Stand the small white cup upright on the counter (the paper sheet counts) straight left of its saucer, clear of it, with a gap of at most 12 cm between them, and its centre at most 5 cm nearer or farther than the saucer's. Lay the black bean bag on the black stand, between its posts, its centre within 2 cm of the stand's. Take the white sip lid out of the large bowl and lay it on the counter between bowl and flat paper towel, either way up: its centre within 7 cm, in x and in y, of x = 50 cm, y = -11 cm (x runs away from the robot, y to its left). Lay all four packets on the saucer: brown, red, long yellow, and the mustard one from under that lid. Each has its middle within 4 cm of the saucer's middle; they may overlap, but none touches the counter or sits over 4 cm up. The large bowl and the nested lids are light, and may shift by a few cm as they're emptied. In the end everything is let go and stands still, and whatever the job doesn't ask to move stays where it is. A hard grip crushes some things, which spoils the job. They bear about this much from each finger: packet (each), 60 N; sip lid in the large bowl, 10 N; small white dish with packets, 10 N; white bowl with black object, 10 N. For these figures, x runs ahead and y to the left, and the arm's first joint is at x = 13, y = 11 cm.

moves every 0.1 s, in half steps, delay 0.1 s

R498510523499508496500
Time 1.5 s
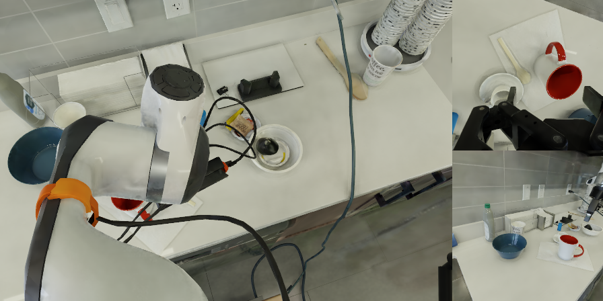C565 R463664306475597497418477447084e487557199

R495520548500516490500
R493538587499530482500
R489552618497538474500
R488570639496544470500
R490584647495548466500
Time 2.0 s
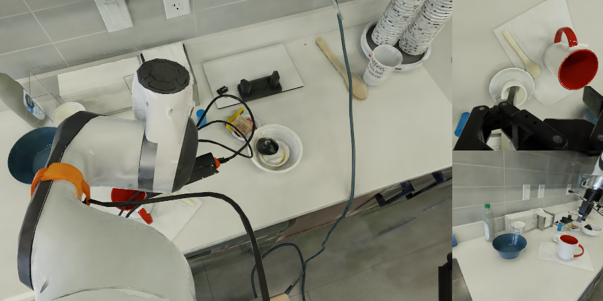C565 R461671320485599500407486465084e482558211

R492590628496544470500
R496588607497538474500
R499568576498528480500
R502548551499520486500
R503522534500512490500
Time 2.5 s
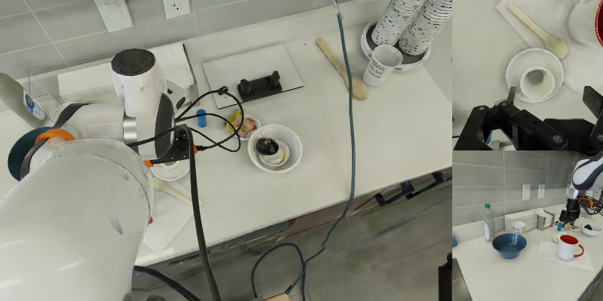C565 R460687333498600499401498484084e474560230

R503504524501508494500
R501494518503504495500
R501490514
R500492512
R500492512
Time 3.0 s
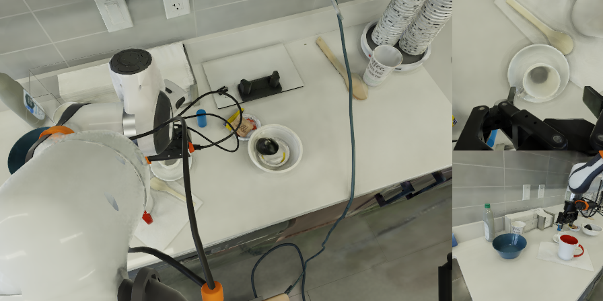C565 R461687335499600499401499486084e473561233

R498494511
R499496506
hold
hold
hold
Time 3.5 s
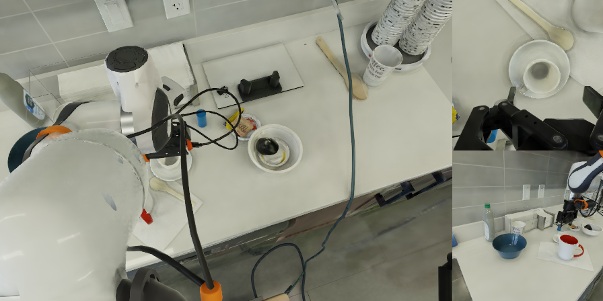C565 R460686336500600500401500486084e472562234

hold
R502520500
R504538499
R506562501
R508582498
R505584495
R505578493
